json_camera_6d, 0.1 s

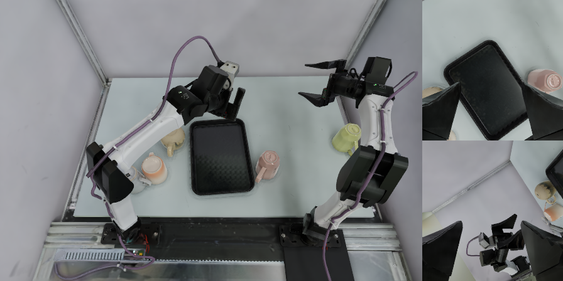R 309 -197 829, -64 -38 67, -6 89 45, 86. L 43 -114 842, 43 -25 87, 86 40 -31, 86. Camera 947, -2 -52 -86
{"right": {"position": [0.309, -0.197, 0.829], "rotation": [0.768, -0.244, 0.593, -0.064, 0.891, 0.449], "gripper": 0.086}, "left": {"position": [0.043, -0.114, 0.842], "rotation": [0.269, -0.883, -0.385, 0.862, 0.399, -0.312], "gripper": 0.086}}

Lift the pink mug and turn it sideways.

{"right": {"position": [0.308, -0.202, 0.817], "rotation": [0.751, -0.260, 0.607, -0.069, 0.883, 0.464], "gripper": 0.086}, "left": {"position": [0.111, -0.074, 0.855], "rotation": [0.311, -0.894, -0.322, 0.851, 0.413, -0.325], "gripper": 0.086}}
